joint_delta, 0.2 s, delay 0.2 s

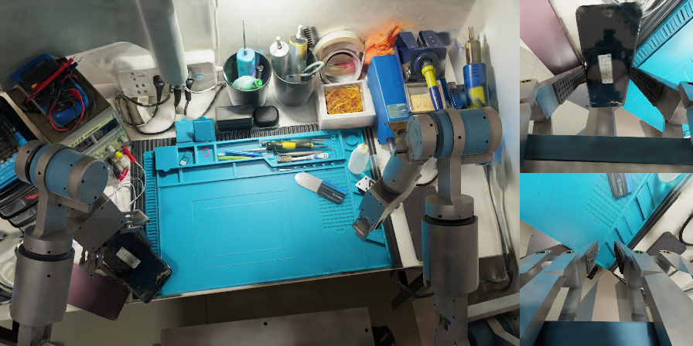R joints 123 -104 -91 -94 -14 127 -34, 361 -202 59, 0 0 -100, 57 -82 0, 28. L joints -102 -102 114 -111 -5 129 -69, 360 251 36, -10 -13 -99, 65 -76 3, 77. Camera 59 39 1000, 42 -5 -90, -11 -99 0

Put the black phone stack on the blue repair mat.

R500500500500500500500499 L386471651719412407604489
